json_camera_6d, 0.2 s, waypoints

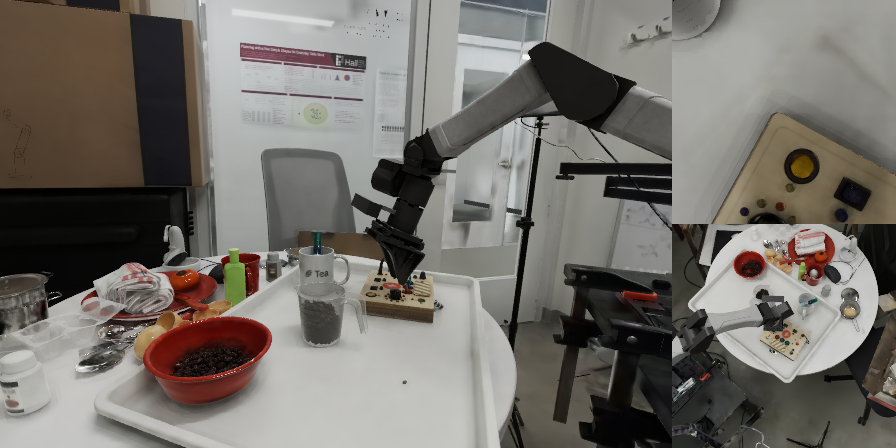R 130 106 702, -38 91 14, -24 -24 94, 35. Camera 313, 2 -98 -19
{"arm": {"position": [0.130, 0.106, 0.702], "rotation": [-0.893, -0.327, -0.309, -0.238, -0.241, 0.941], "gripper": 0.035}}

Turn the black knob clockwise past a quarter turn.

{"arm": {"position": [0.124, 0.127, 0.698], "rotation": [-0.887, -0.338, -0.316, -0.255, -0.213, 0.943], "gripper": 0.035}}
